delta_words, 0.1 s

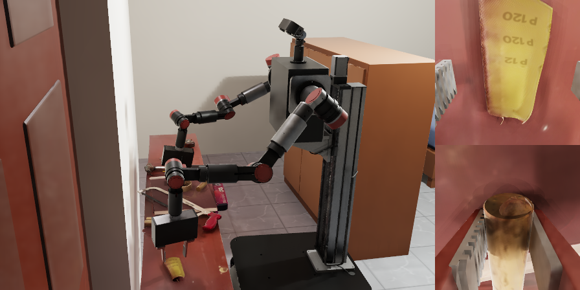R -210 871 1938, -20 97 15, -97 -18 -16, 22. L -142 837 1237, -6 99 15, 92 0 39, 66. Camera 889, 0 34 94, 100 0 0

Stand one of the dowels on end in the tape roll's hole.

R right 1 up 9 tipaway 0 close 11 L right 0 open 1
